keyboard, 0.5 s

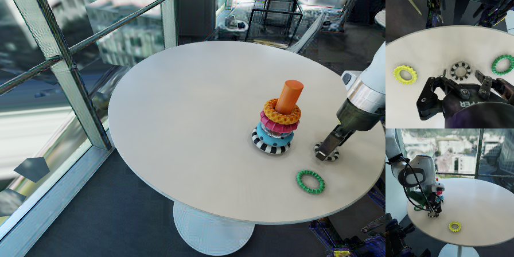R 375 439 348, -1 100 2, -79 0 -61, 87. Camera 449, 1 72 70, 100 -1 0

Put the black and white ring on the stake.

-
